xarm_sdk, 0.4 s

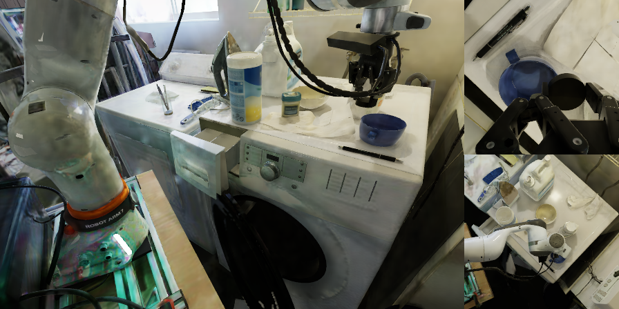R 689 -150 99, 2 -3 -100, 25 97 -3, 48. Camera 89 -482 354, 38 73 -57, 86 -51 -8
arm.set_servo_cartesian([688.9, -150.0, 99.3, -178.5, 1.5, 165.5])
arm.set_gripper_position(490)

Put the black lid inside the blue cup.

arm.set_servo_cartesian([697.8, -204.9, 86.5, -180.0, 3.6, 163.5])
arm.set_gripper_position(79)
